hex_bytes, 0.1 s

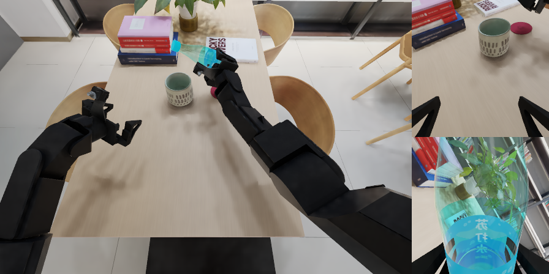R 31 414 552, -27 -4 96, 49 -86 11, 55. L -236 430 317, 35 52 78, 87 12 -48, 99. Base. Camera 558, 0 87 49, 100 0 0

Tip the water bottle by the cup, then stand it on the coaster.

7D17EF7F17E67F0925D8D80080080080080080001C800800800
